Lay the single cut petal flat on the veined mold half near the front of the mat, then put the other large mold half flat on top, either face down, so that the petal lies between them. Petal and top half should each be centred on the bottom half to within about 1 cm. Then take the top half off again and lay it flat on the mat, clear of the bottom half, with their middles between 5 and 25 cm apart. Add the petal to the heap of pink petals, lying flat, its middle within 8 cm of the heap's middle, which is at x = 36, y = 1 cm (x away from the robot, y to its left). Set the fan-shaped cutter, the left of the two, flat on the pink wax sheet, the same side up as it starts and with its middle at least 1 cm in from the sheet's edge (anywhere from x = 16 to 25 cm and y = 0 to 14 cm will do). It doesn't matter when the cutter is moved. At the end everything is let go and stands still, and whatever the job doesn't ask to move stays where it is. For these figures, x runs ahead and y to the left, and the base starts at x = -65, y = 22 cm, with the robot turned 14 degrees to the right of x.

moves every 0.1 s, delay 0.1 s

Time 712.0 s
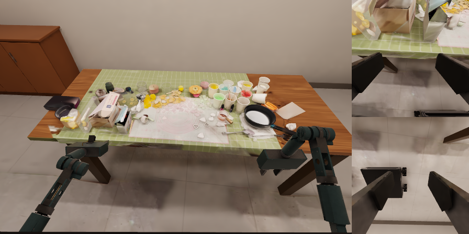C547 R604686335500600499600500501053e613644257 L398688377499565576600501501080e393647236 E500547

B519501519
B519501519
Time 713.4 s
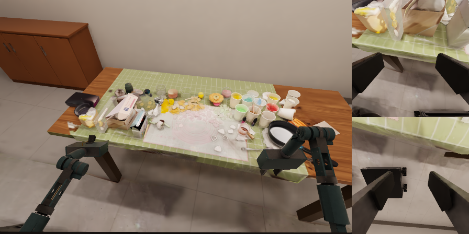C547 R605682332500600499600500500053e612640254 L399684377500565576600501499080e392644237 E500547

B519501519
B519501519
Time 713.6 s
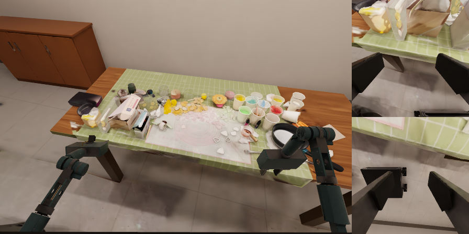C546 R605683338500600499600500500053e614641259 L400684381499565576600501500080e393644240 E500547

B520501520
B520501520
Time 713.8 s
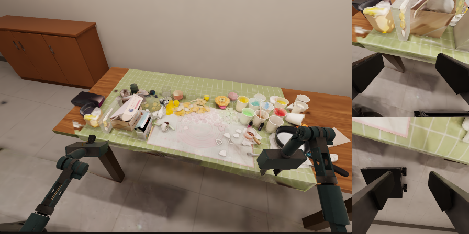C547 R606682336500600499600500500053e614640258 L401684380499565576600501500080e394643239 E500547

B520501520
B519501520
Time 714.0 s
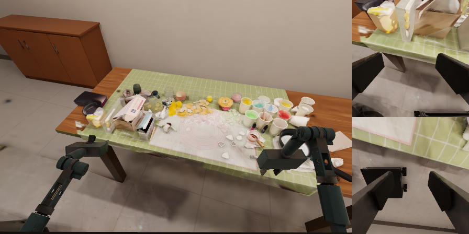C546 R605682337500600499600500501053e613639258 L399683380499565576600501500080e393643239 E500547

B519501519
B519501520
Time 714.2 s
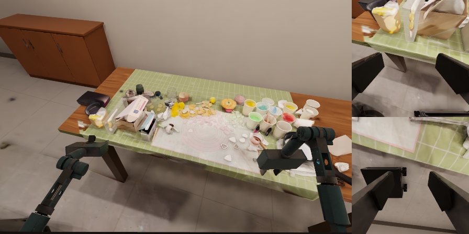C546 R605683337500600499600500501053e614640259 L399684379498565576600501501080e394644238 E500547

B519501520
B520501520
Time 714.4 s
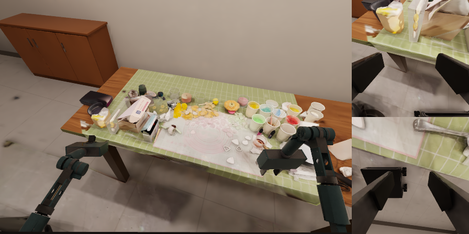C547 R605684334500600499600500501053e613642256 L398685376499565576600501501080e393645235 E500547

B520501520
B520501520
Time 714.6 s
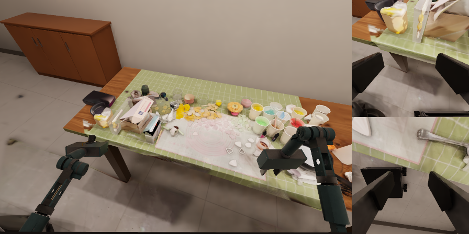C547 R605684334500600499600500501053e613642256 L398685376499565576600501501080e393645235 E500547

B519501519
B519501519
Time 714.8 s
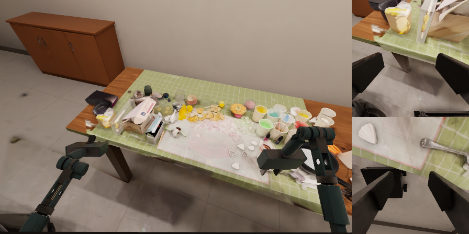C547 R605685334500600499600500501053e613643256 L399687377499565576600501501080e393646236 E500547

B519501519
B519501520
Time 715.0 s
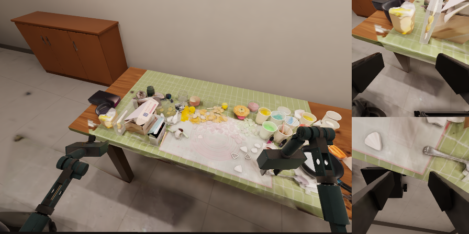C546 R604682337500600499600500500053e612640258 L398684382499565576600501500080e391643241 E500547

B520501520
B520501520
